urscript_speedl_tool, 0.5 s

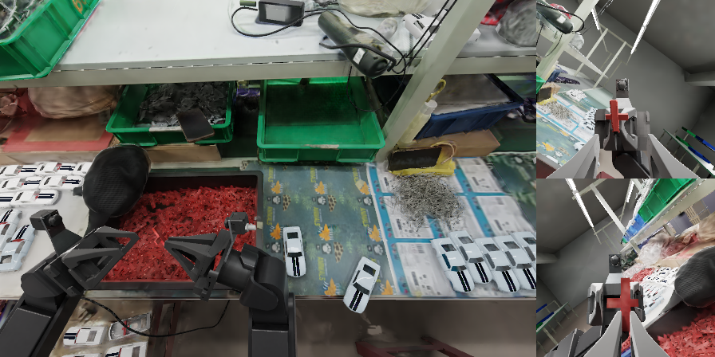R -170 364 96, -92 -24 31, 12 58 80, 6. L -250 359 94, 92 -35 19, -5 -57 -82, 36. Camera 634, -3 85 52, 100 4 0

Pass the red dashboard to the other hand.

speedl(in_tool([0.003, -0.011, 0.002, 0.09, 0.02, 0.01]), a=5) # right
rq_move(255) # right
speedl(in_tool([-0.001, -0.004, 0.027, -0.02, 0.01, 0.00]), a=5) # left
rq_move(157) # left
